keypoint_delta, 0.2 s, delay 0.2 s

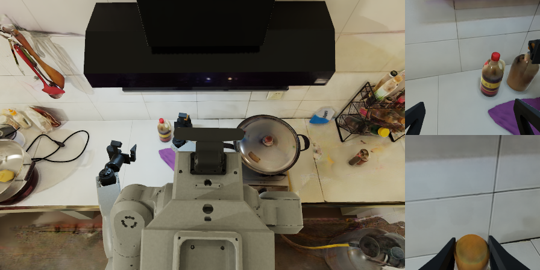R -108 1226 789, 13 24 96, 99 2 -14, 33. L -388 1106 545, 17 35 92, 98 1 -19, 89. Camera 1459, -1 88 48, 100 1 0

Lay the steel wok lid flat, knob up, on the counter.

R489506492464504503529502497 L498499500499499502498499501
